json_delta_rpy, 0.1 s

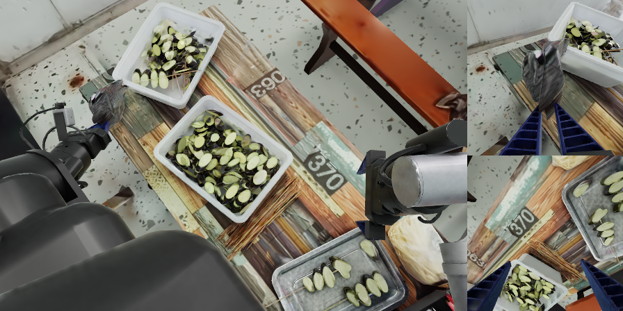R 455 -51 243, 12 9 -99, -70 -70 -15, 102. L 120 543 87, 63 58 -52, 76 -60 25, 21. Camera 148 -2 930, 22 26 -94, 77 -63 0

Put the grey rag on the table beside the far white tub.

{"right": {"grip": 1.00}, "left": {"position": {"x": 3.5, "y": 8.3, "z": -7.3}, "rotation": {"roll": -0.7, "pitch": -0.2, "yaw": 1.3}, "grip": 0.14}}
